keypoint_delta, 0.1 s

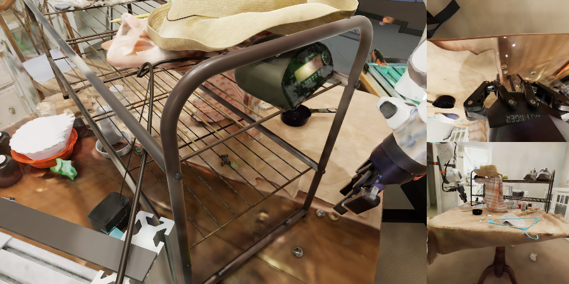R 257 432 338, -30 94 14, -56 -6 -83, 45. Camera 496, 0 64 77, 100 0 0

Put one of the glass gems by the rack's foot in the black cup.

R483513499522501508516509500
